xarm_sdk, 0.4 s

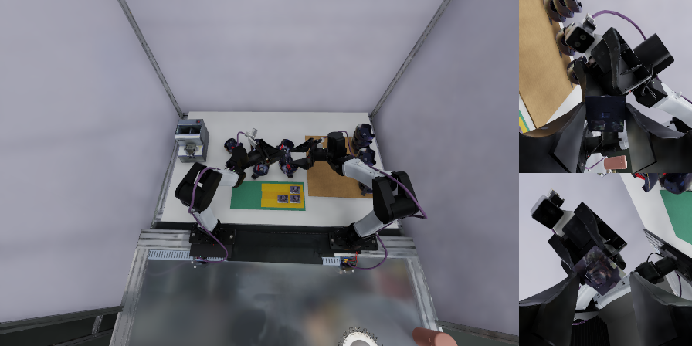R 315 -38 197, 28 91 -31, -51 -13 -85, 53. L 320 9 207, 49 -87 4, -22 -8 97, 40. Camera -182 57 966, 47 5 -88, 4 -100 -3
right.set_servo_cartesian([314.8, -38.1, 197.3, -110.1, 25.4, -25.9])
right.set_gripper_position(519)
left.set_servo_cartesian([320.0, 9.1, 206.8, 87.6, -13.6, 30.2])
left.set_gripper_position(388)

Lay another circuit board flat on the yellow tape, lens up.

right.set_servo_cartesian([317.1, -35.4, 205.5, -109.0, 24.5, -25.1])
right.set_gripper_position(527)
left.set_servo_cartesian([320.0, 9.1, 206.6, 87.7, -13.6, 30.2])
left.set_gripper_position(278)
